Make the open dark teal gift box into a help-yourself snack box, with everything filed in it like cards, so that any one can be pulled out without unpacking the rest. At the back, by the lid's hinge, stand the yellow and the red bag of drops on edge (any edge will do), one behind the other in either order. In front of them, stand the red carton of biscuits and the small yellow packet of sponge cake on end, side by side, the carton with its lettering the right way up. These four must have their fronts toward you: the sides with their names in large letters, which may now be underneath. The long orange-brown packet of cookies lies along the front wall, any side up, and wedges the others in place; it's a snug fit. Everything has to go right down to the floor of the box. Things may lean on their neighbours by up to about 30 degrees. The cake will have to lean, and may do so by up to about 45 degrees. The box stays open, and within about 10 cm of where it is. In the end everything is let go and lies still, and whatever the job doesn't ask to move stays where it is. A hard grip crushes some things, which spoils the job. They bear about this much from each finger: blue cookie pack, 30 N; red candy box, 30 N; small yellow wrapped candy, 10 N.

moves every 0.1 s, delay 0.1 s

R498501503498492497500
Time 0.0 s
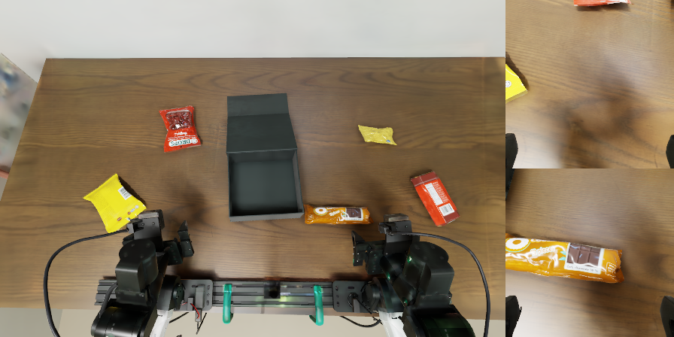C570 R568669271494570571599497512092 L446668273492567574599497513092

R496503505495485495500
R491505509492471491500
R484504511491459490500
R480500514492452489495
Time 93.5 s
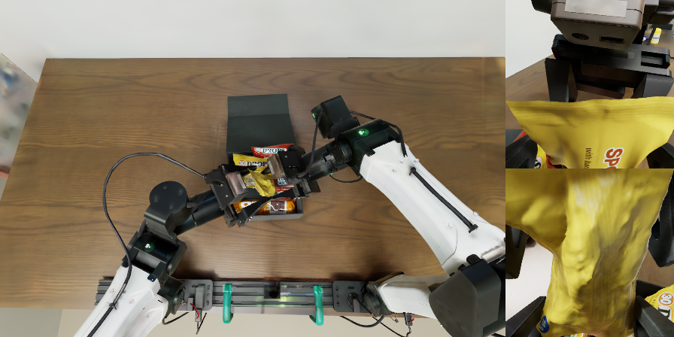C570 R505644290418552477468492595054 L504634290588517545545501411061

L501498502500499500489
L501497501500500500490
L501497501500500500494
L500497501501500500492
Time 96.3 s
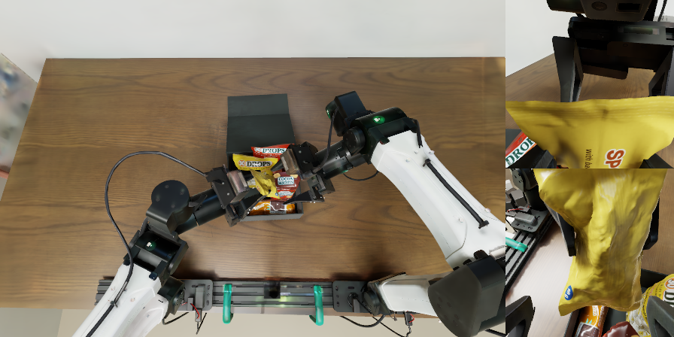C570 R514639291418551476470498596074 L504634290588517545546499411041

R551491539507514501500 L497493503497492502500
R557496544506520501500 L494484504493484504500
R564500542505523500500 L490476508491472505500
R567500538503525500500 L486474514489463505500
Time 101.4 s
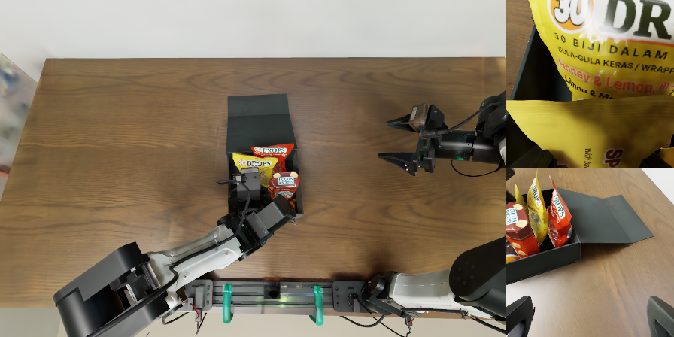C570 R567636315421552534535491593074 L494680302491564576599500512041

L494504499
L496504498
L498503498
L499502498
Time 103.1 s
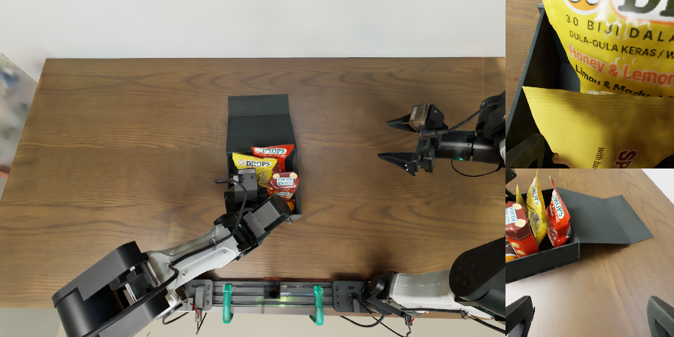C570 R567636315421552534535491593074 L493681302490566575599502511059

L501497501
L501497501
L501497502
L502490493
L503484485
L505475480502499498500
L508469480504498495500
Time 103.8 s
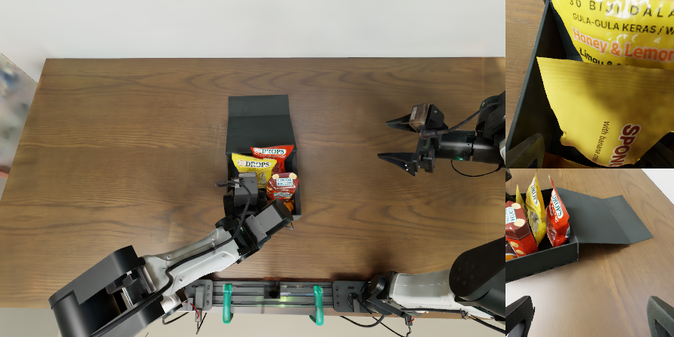C570 R567636315421552534535491593074 L491681296487568572599509510059

L512463483506497493500
L515460485507497491500
L517455489507497489500
L516452491507497489500
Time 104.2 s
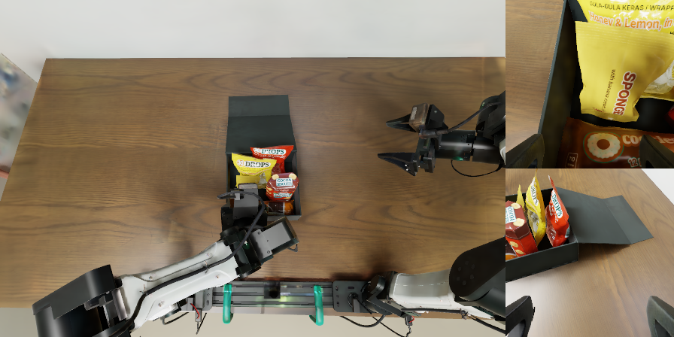C570 R567636315421552534535491593074 L491673288485568572599512509059

L514444497506497489500
L513438500506497489500
L513432503506498489500
L513430503505499490500
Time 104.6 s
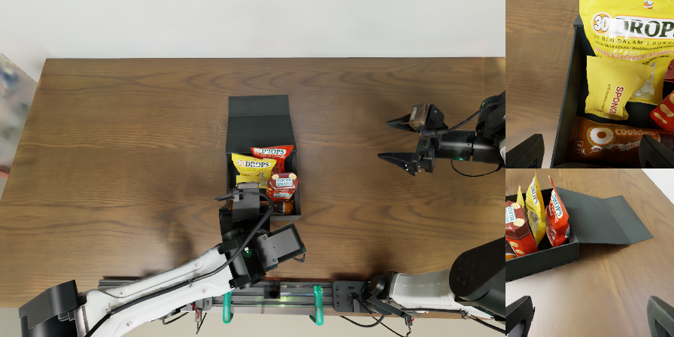C570 R567636315421552534535491593074 L492657287485567572599510512059

L511450504505499491500
L511469503505500491500
L506485501503500494500
L506487501503500495500
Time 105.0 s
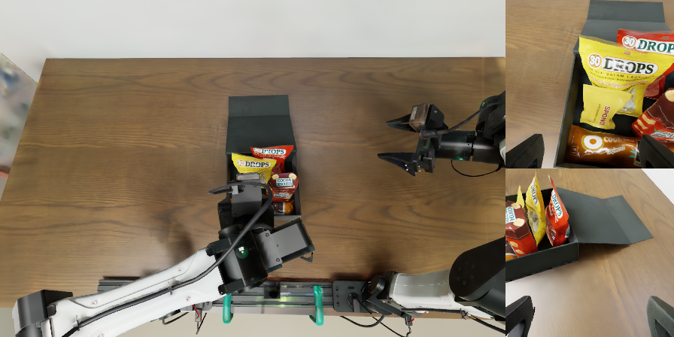C570 R567636315421552534535491593074 L493648287487567573599506512059

L506487501503500495500
L506487501503500495500
L505489501503500496500
L503492501502500497500
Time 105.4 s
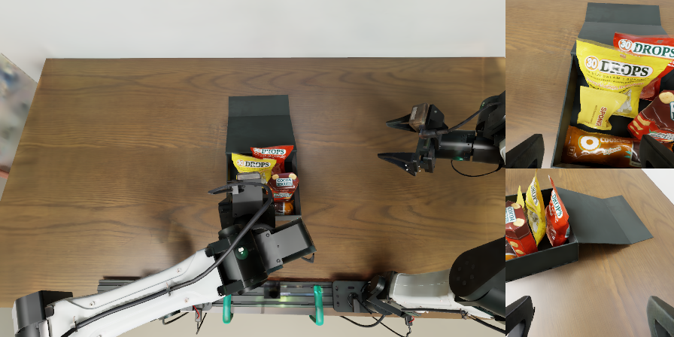C570 R567636315421552534535491593074 L494646287489566574599504512059

L501496500
hold
hold
hold
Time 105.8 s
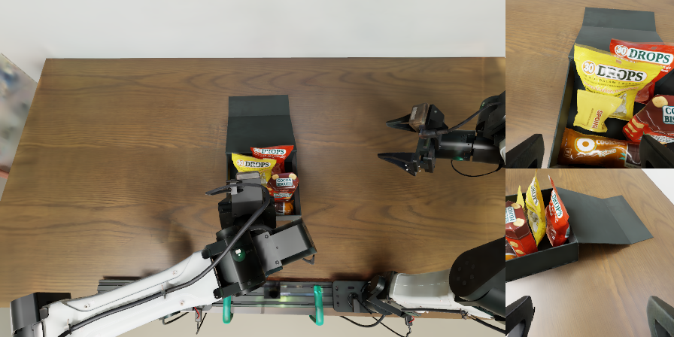C570 R567636315421552534535491593074 L494645287489565575599502512059

hold
hold
hold
hold
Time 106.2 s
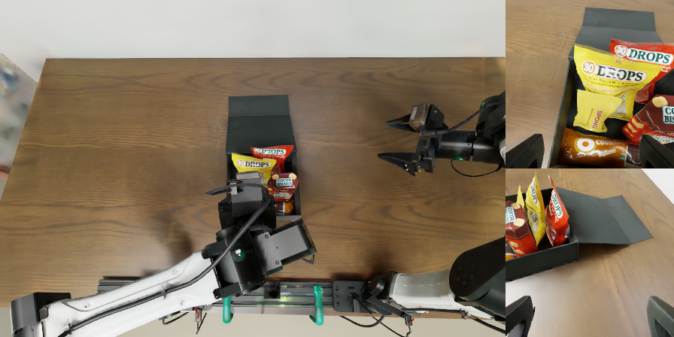C570 R567636315421552534535491593074 L494645287489565575599502512059

hold
hold
hold
hold
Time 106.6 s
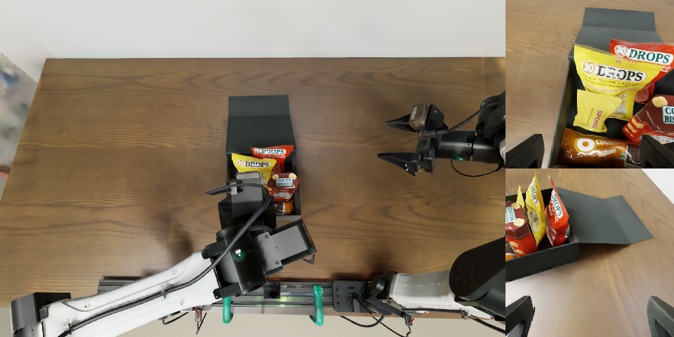C570 R567636315421552534535491593074 L494645287489565575599502512059

hold
hold
hold
hold
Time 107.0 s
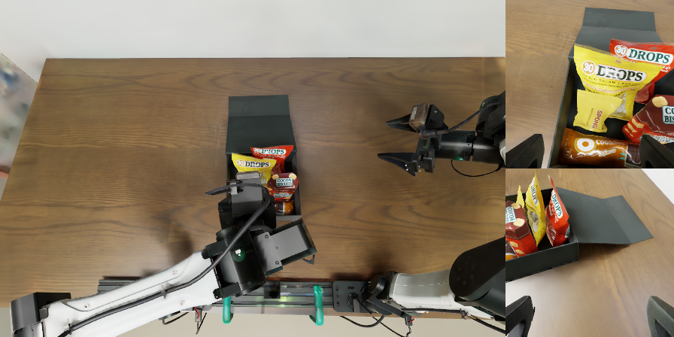C570 R567636315421552534535491593074 L494645287489565575599502512059

done
